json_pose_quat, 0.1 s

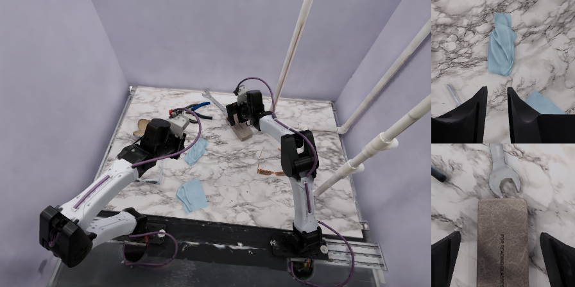R 565 -44 78, 68 47 -56, 57 -82 1, 88. L 288 173 194, 73 -34 -60, -43 -90 -1, 22. Camera -158 10 923, 54 3 -84, 9 -100 2
{"right": {"position": [0.565, -0.044, 0.078], "rotation": [0.137, -0.843, -0.266, -0.448], "gripper": 0.088}, "left": {"position": [0.288, 0.173, 0.194], "rotation": [0.093, 0.871, -0.197, 0.440], "gripper": 0.022}}

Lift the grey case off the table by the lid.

{"right": {"position": [0.565, -0.045, 0.039], "rotation": [0.135, -0.853, -0.265, -0.428]}, "left": {"gripper": 0.024}}
